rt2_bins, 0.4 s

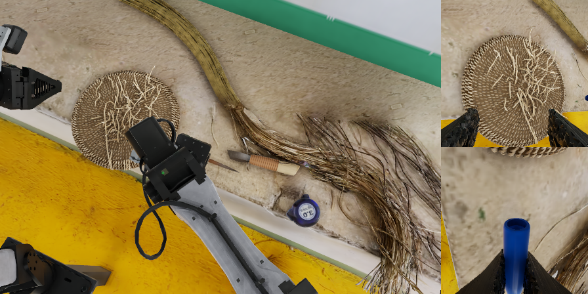R 343 138 37, 51 4 -86, 86 -1 51, 14. L 320 422 172, 60 -32 -73, -3 -92 38, 55. Camera 153 2 749, 30 13 -94, 40 -92 0

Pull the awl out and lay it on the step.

0 128 128 123 128 128 128 255 128 128 127 127 129 128 105
